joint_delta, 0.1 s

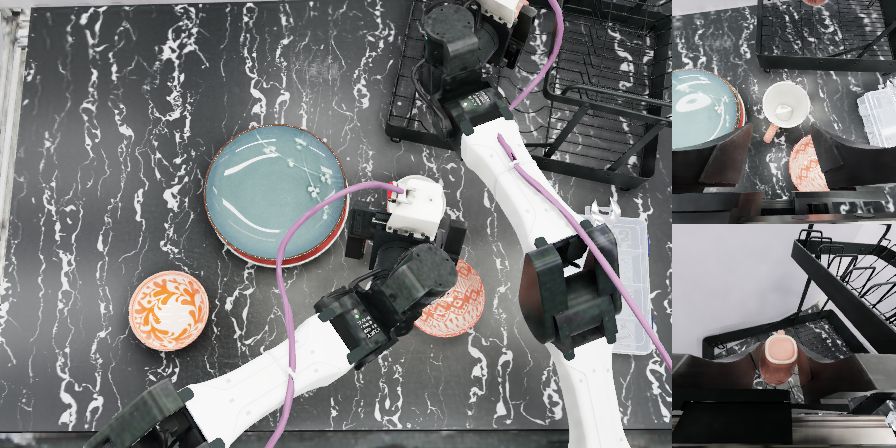R joints 20 144 124 5 57 7, 652 -212 165, 78 -61 -14, -60 -79 11, 56. L joints -56 109 75 -2 -36 -24, 351 -59 124, 84 -22 -49, -23 -97 4, 90. Camera 123 39 1025, 25 0 -97, -1 -100 0

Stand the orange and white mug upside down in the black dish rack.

R498502501498502500459 L492527504503492508499
